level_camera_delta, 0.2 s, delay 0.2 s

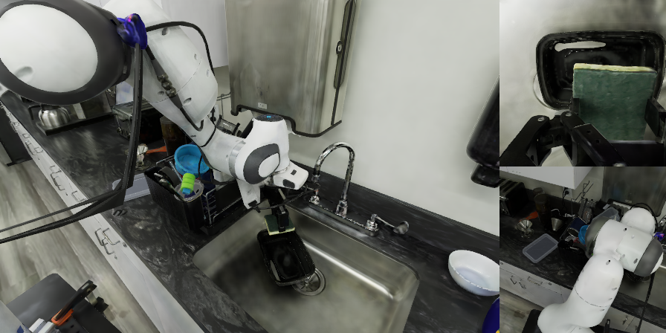R 76 543 571, 10 99 2, -20 0 98, 65. Camera 597, -1 51 86, 100 2 0

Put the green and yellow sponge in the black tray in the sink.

R525577512500497501460
